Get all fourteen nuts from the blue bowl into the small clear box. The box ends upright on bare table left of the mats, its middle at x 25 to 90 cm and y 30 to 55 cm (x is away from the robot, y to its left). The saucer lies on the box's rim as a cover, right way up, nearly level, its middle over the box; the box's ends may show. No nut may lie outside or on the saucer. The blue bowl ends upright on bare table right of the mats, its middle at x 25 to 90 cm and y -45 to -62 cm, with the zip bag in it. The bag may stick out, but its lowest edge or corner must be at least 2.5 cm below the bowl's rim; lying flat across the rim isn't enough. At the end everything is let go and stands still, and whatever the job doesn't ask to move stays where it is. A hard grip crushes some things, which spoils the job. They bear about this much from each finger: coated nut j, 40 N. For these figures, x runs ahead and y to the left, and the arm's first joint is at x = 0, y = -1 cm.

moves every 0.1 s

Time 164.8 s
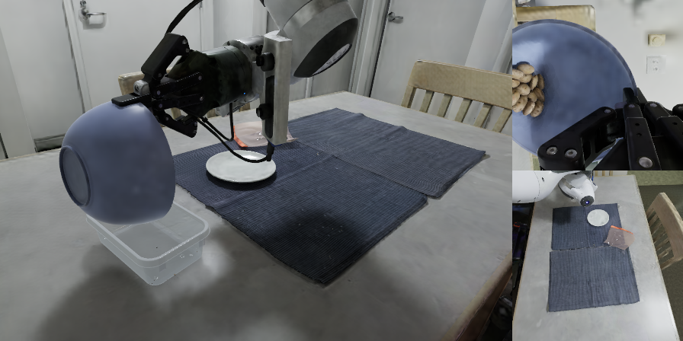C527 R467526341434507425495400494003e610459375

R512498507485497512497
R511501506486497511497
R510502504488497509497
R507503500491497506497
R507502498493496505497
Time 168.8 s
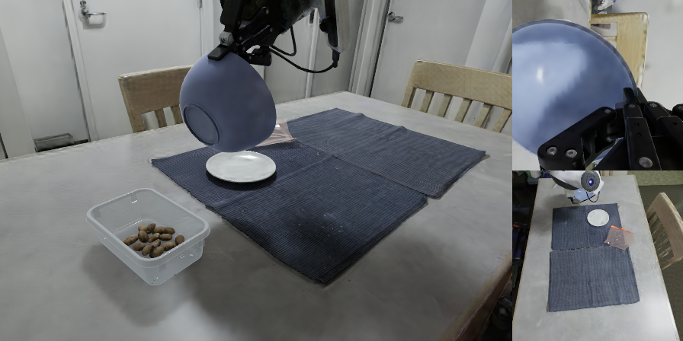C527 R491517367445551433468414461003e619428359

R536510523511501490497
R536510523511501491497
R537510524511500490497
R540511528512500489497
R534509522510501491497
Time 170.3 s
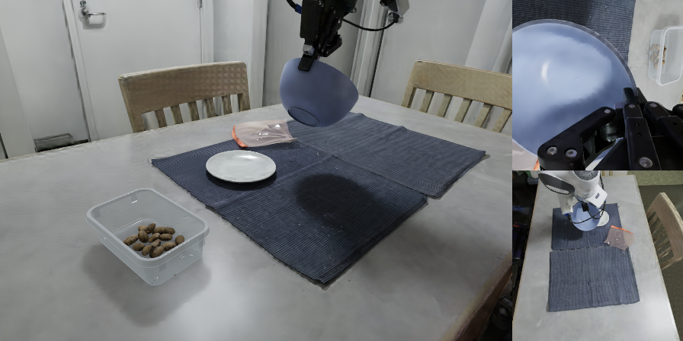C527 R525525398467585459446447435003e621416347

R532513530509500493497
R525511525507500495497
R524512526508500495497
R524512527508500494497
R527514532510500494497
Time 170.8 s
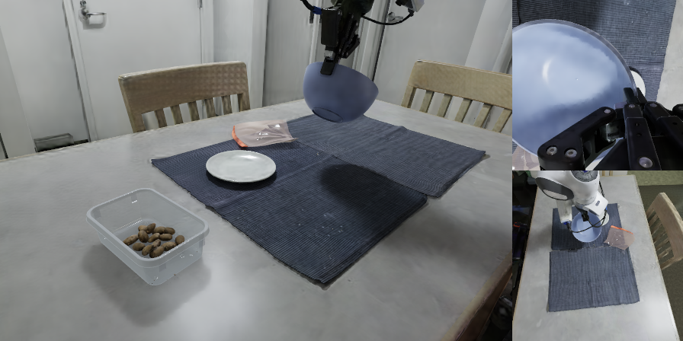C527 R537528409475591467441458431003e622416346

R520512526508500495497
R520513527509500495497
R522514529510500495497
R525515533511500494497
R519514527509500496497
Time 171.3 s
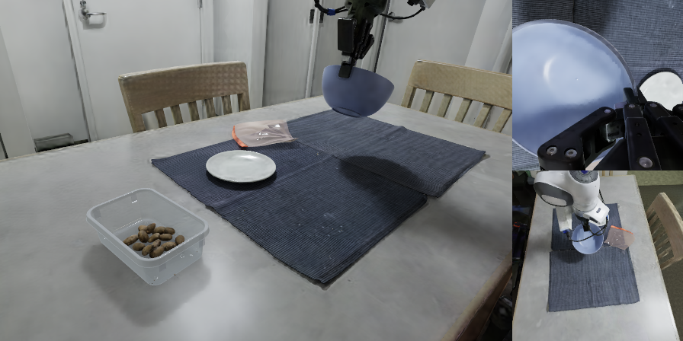C527 R548531419483596476438471427003e623416347

R519514528509499496497
R520515530509499496497
R524517534510499495497
R517515527508499497497
R517517528508499497497
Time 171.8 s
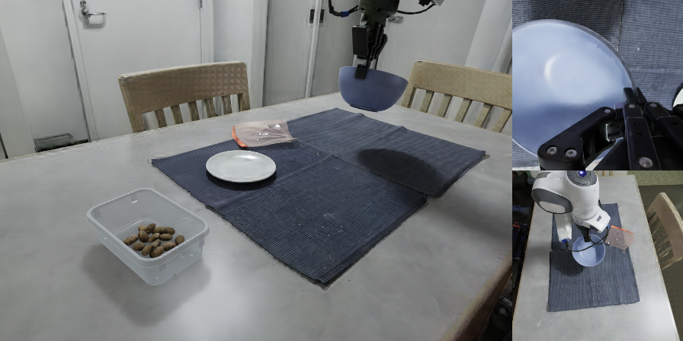C527 R559533429491598485436483425003e623416347

R518518530508499497497
R521520535509499496497
R515520529507499498497
R515522530507499498497
R516523532507499497497
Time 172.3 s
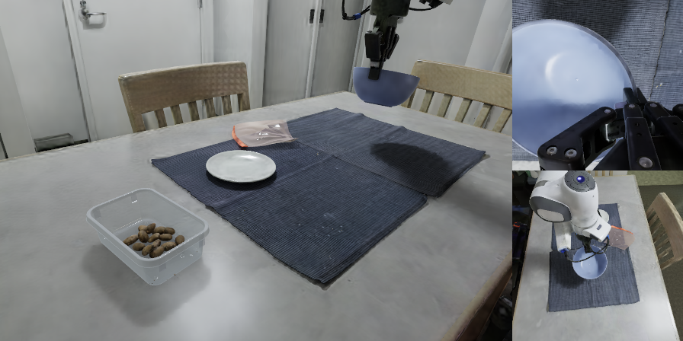C527 R570535440498600494435494424003e623417348

R519524536508498496497
R512522529507498498497
R513523530507498498497
R515524532507498497497
R519525536508498496497
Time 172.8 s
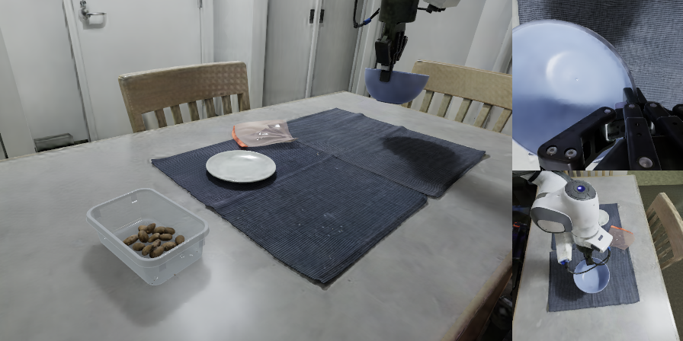C527 R580537450506600503435506424003e624420351

R513523530507498498497
R513524531506498499497
R515524532506498499497
R519524536506498498497
R513523530505498499497
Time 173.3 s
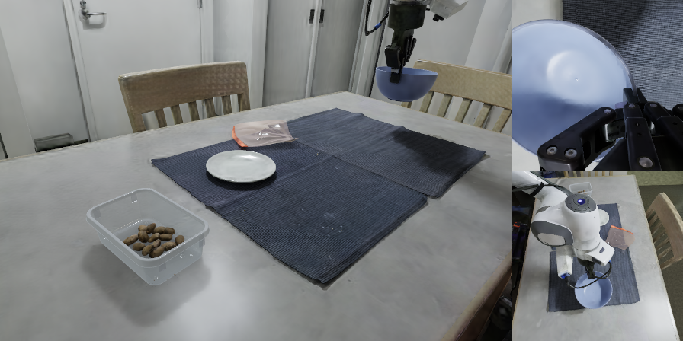C527 R591540461512599510436515425003e624423355

R514523531504498500497
R515523533503497500497
R519523538503497500497
R514523532502496501497
R515524533501495502497
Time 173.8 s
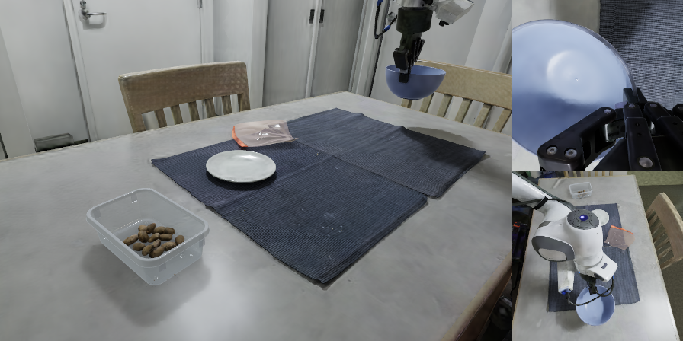C527 R601541471515598513434520427003e626427360

R517523534500494502497
R522523538500494502497
R518522531499495503497
R519529530499495503497
R518535528498495503497
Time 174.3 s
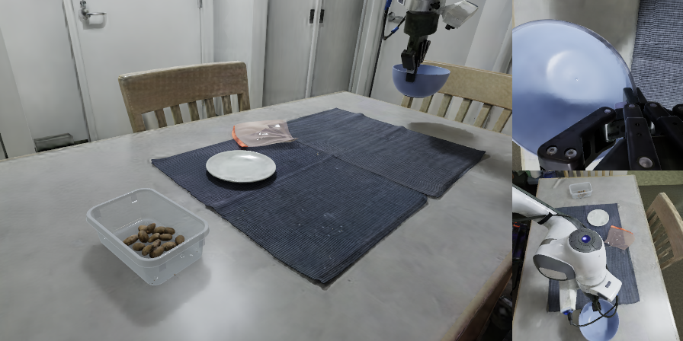C527 R610543482515598516435522427003e628434365

R517538528498495502497
R510535521497496502497
R503537514497496503497
R497538508498495503497
R495539504498495503497
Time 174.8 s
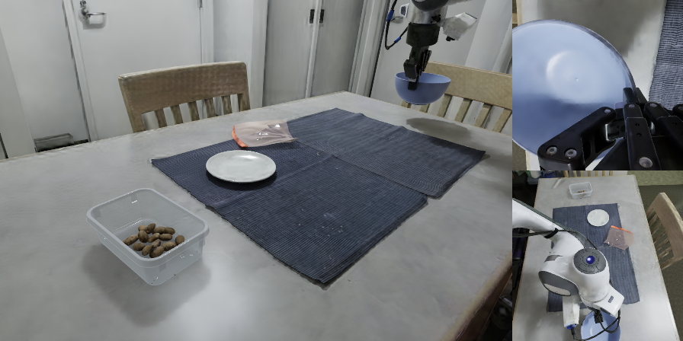C527 R615550488515598515435521427003e629441370

R495537503498495503497
R495534504499495503497
R495530505500495502497
R495529505500495502497
R495528505501495502497
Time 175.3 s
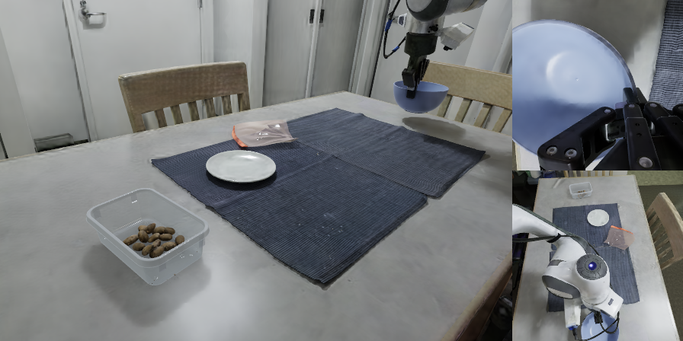C527 R615555487515598513435520427003e629444372

R494529505501495502497
R494529505501495502497
R494526505501495502497
R494523506501495502497
R494521506502495502497
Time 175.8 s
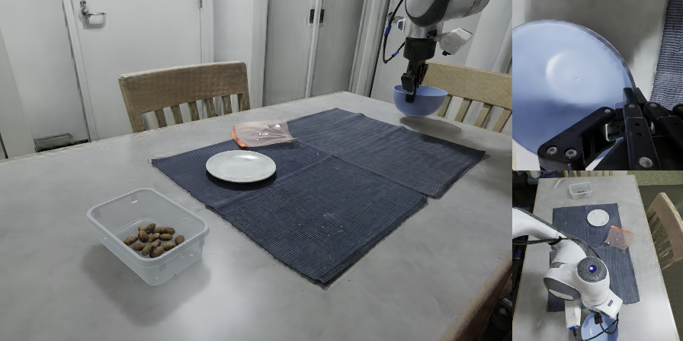C527 R616558487515598512434519427003e630446372

R494519505502495502497
R494519505501495502497
R494520504501495502497
R495518503501496501497
R496513503501497501497
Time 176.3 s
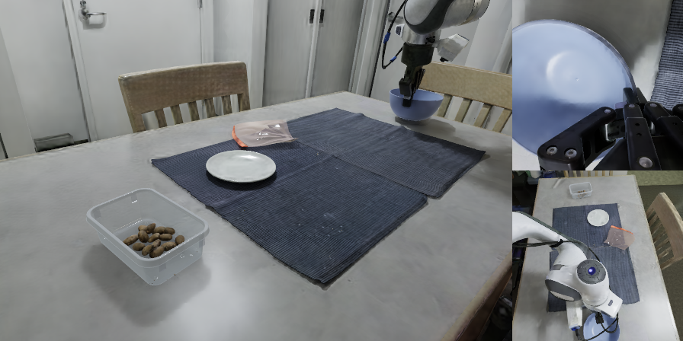C527 R614562488513598514437519425003e630447373

R498506502
hold
hold
hold
hold
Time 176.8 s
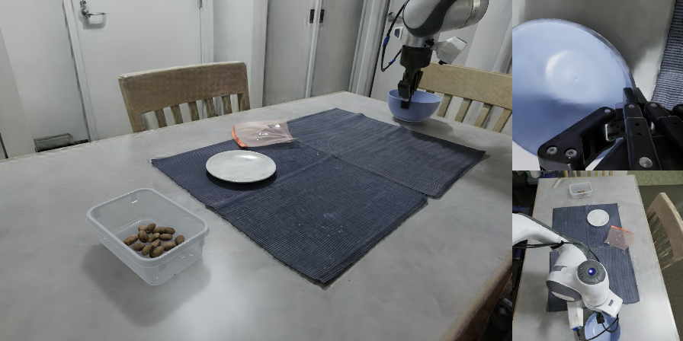C527 R614563489513598515438519424003e630448374

R500499499500500500530
R500499499500500500530
R500499499500500500528
R500499499499500500519
R500499499499500500511
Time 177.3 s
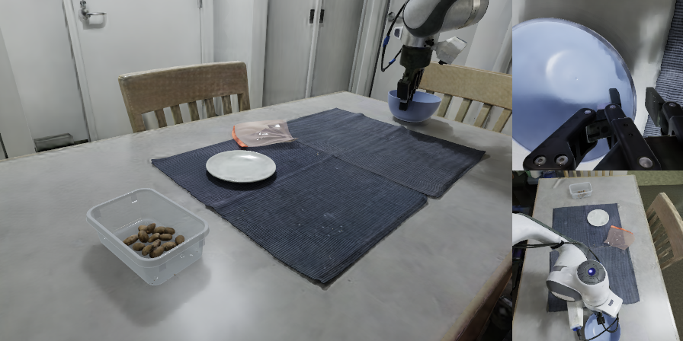C527 R614563489513598515438519424032e630448374

hold
hold
hold
hold
hold
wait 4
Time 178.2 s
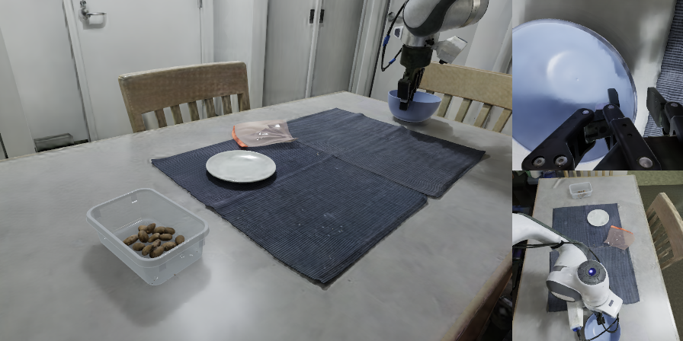C527 R614563489513598514438519424033e629448374

hold
hold
hold
R498477499
R498454499
R487450490498501503500
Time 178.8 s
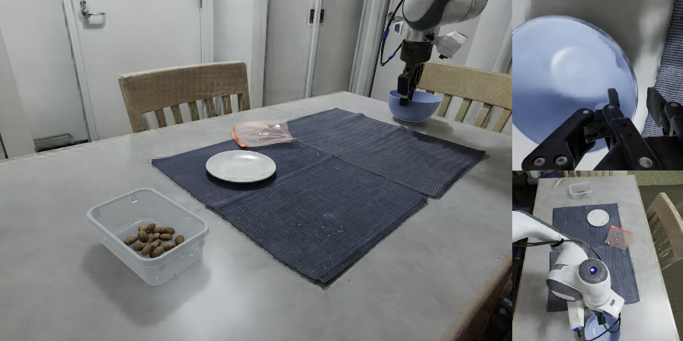C527 R613558489513598514438519424033e629447373

R477454479496502505500
R471466471494502506500
R468483465493503507500
R467495461492503507500
R467501459492503507500
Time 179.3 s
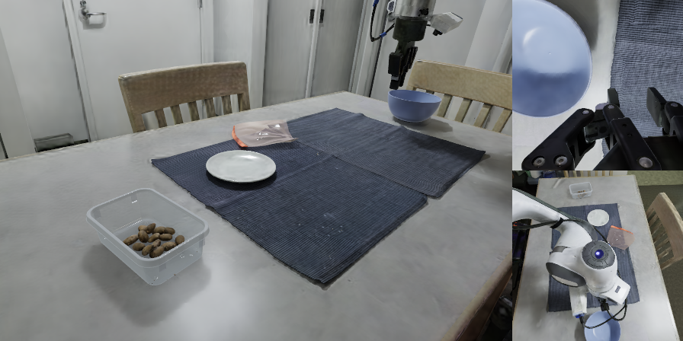C527 R600548483504600507435508424033e628441370

R477501467494503505500
R477500467495504505500
R475499465494505506500
R470498461493506506500
R478497467494505504500
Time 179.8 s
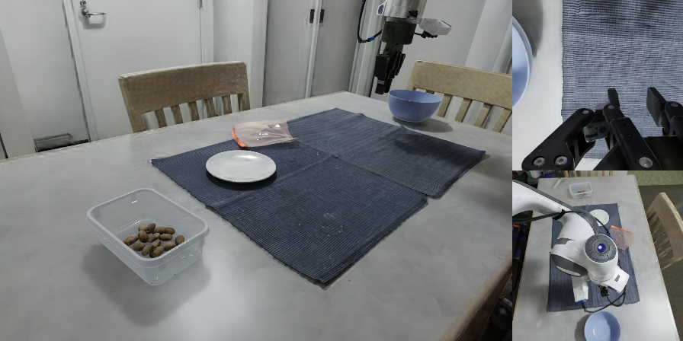C527 R588550473495600499434496425033e627439369

R477497467494505504500
R475497466494506505500
R470498463493506506500
R478498468495506504500
R478498468495506504500
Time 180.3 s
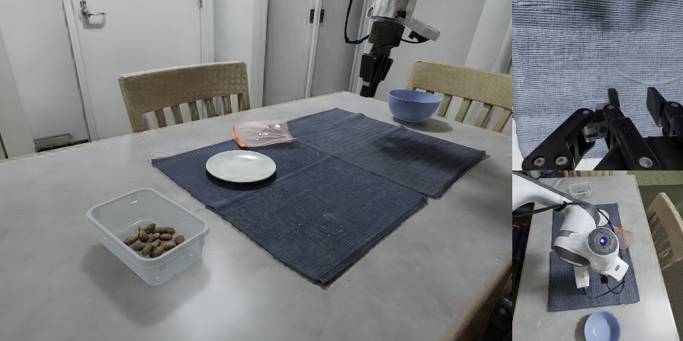C527 R575551465487599491433485427033e626438368

R477498466494506504500
R472498463493506505500
R480498469495506503500
R479498468494506503500
R477498467494506504500
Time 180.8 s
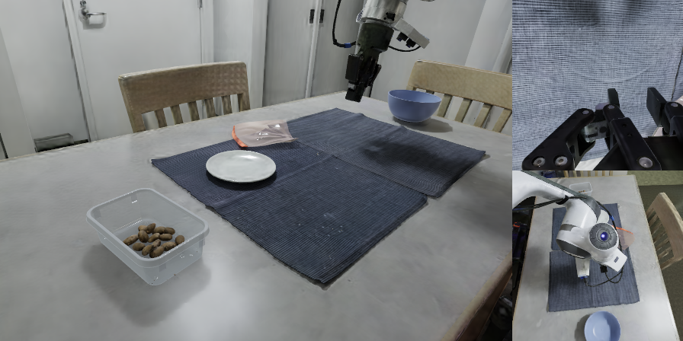C527 R564552456479597484433474431033e625438368

R472498464493506505500
R480498470495506503500
R479499470494506503500
R477499469494506504500
R471500466493507505500
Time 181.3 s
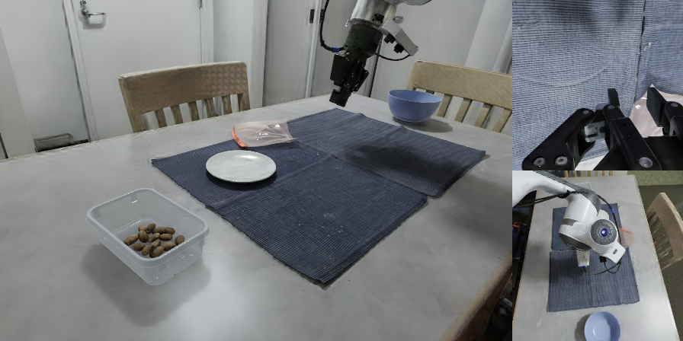C527 R552552446471593477434463435033e624437367

R479500473495506503500
R478502473495506503500
R475503473495507504500
R469504470494507505500
R476505477496507503500
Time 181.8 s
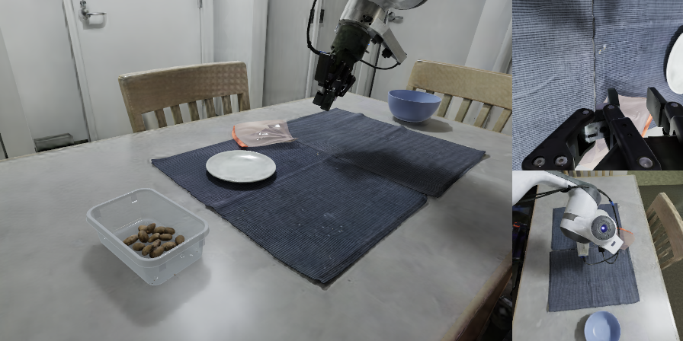C527 R540551436464588469435452440033e623437367

R475507477496507504500
R472507476495507504500
R467508473494507505500
R475507479496507504500
R473508479496507504500
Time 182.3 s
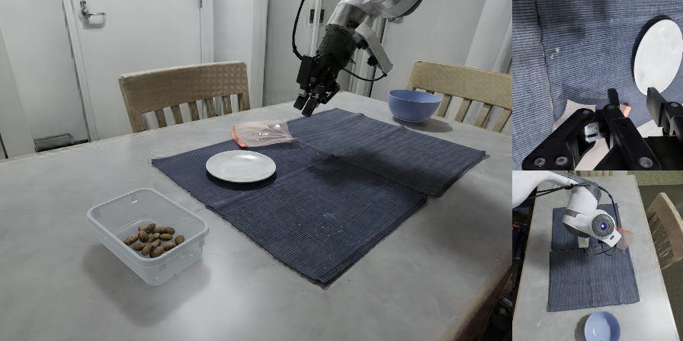C527 R529552427456582464438443446033e621439368

R471508477495508504500
R467508473494508505500
R475508479496507503500
R477514480497506502500
R479518482497506501500
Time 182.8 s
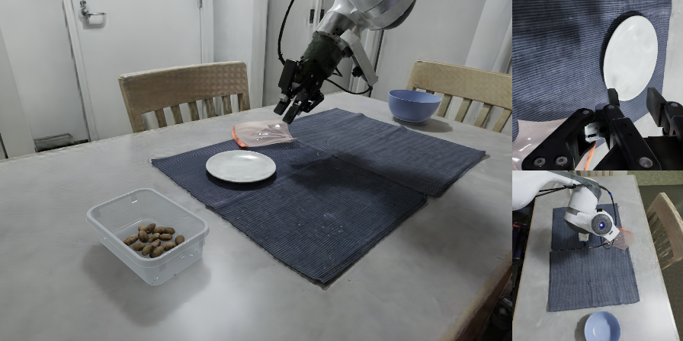C527 R518553419449576460441435452033e620442370

R479520483497506501500
R482520485497506501500
R487520489499506500500
R493519494500505499500
R496518496501505498500
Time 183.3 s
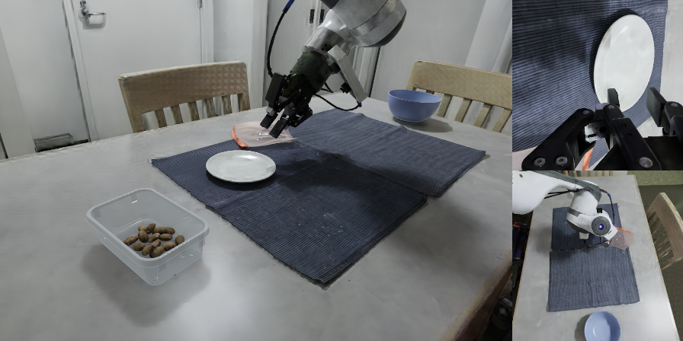C527 R511559414446573458442432455033e618446372

R498516497501504498500
R498515498501504498500
R499514499501504498500
R499514500502504498500
R499514500502503498500
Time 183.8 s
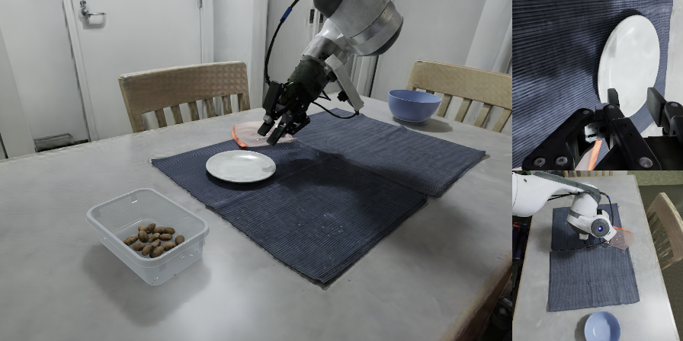C527 R510563413445572458442431456033e618448373

R500512501502503498500
R501510501502503498500
R501508503502503497500
R502506503503503497500
R502506503503503497500
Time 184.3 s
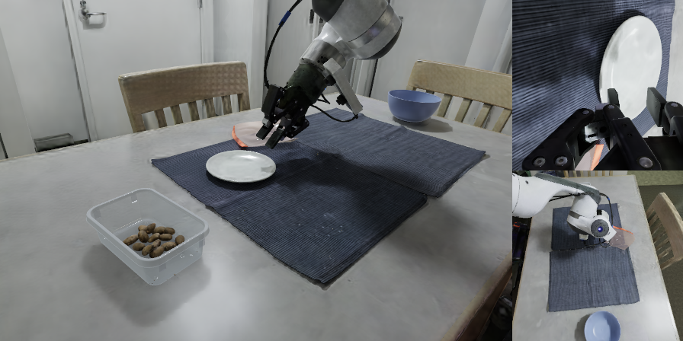C527 R510564413445572458442431457033e617449373

R502506503503503497500
R503505501502502497500
R503504499
R504502498
R504500498
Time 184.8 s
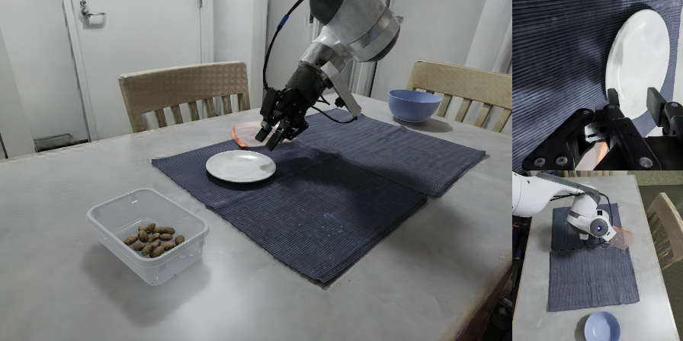C527 R509566414445574461440433457033e616449373

R504498499
R503498499
R503497499
R502498499
R502499499
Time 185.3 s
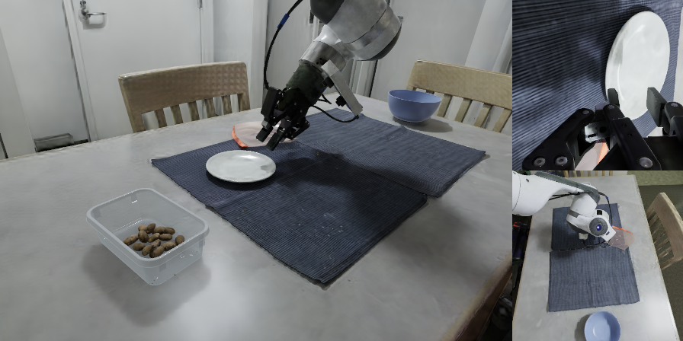C527 R510565413446575461439433457033e616448372

hold
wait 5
R500502499
R500505497
R500506496
R499507496
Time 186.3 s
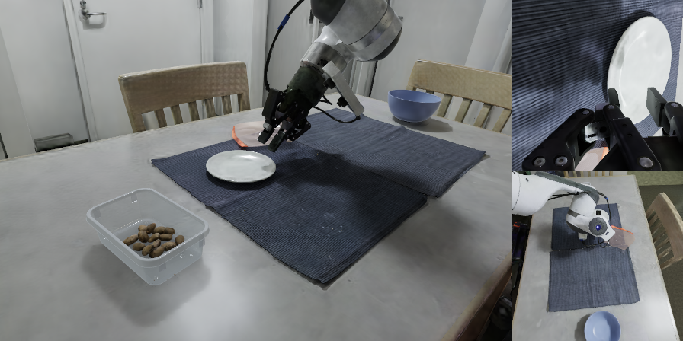C527 R511566412447575460439434457033e616448372

R499508496
R498508497
R498510498
R498511499
R497511500
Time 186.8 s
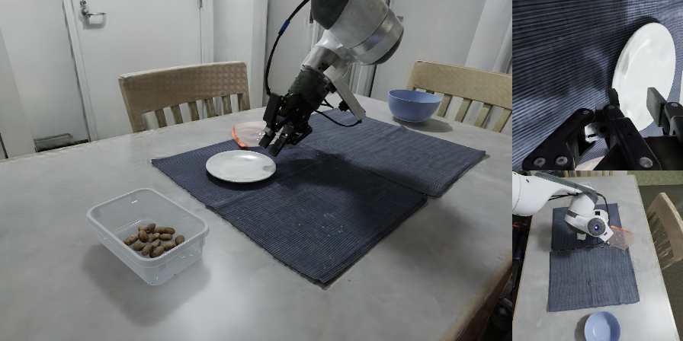C527 R512568411447575460438434457033e617448372

R496512501
R495513501
R495512501
R494512502
R494512502500499503500
